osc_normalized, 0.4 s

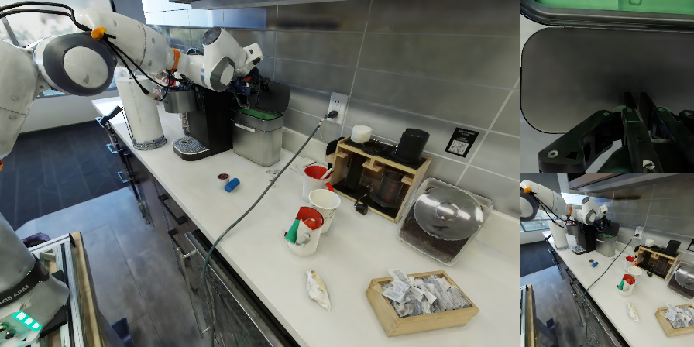R 901 210 304, 79 18 -58, -22 97 0, 12. Camera 246 -573 521, 53 65 -54, 78 -62 1

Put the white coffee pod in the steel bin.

[-0.289, -0.085, -0.085, 0.074, 0.130, -0.109, -0.59]
